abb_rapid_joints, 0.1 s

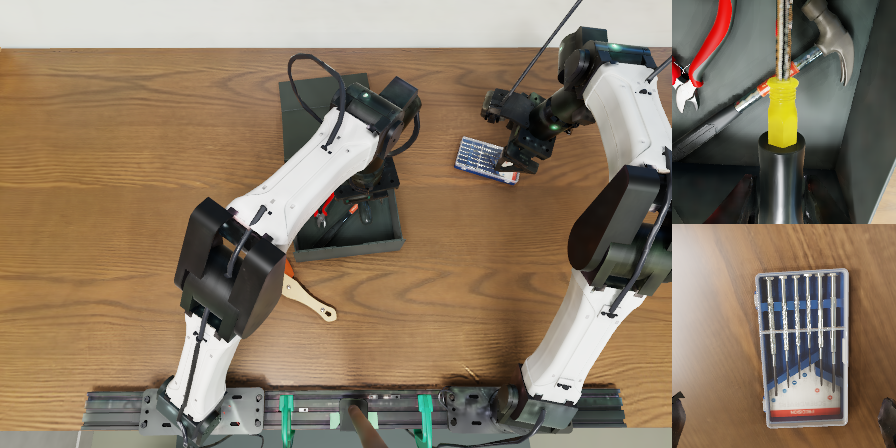R joints -9 129 114 -72 -15 -79, 455 -288 102, 9 24 -97, 93 -37 -1, 90. L joints -37 126 114 -75 3 -48, 348 -14 112, 0 -4 -100, 20 -98 4, 19. Camera 64 34 789, 33 0 -94, 0 -100 0
T_ROB_R: MoveAbsJ [-9.4,129.0,114.2,-71.8,-14.8,-78.7], vmax, fine, tool0;
T_ROB_R: g_MoveTo 90.2;
T_ROB_L: MoveAbsJ [-37.1,126.4,113.7,-74.8,2.5,-47.5], vmax, fine, tool0;
T_ROB_L: g_MoveTo 18.8;

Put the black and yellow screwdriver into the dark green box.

T_ROB_R: MoveAbsJ [-11.4,131.9,118.9,-74.2,-17.5,-82.6], vmax, fine, tool0;
T_ROB_R: g_MoveTo 90.6;
T_ROB_L: MoveAbsJ [-38.4,126.9,116.5,-75.8,3.5,-45.9], vmax, fine, tool0;
T_ROB_L: g_MoveTo 0.0;
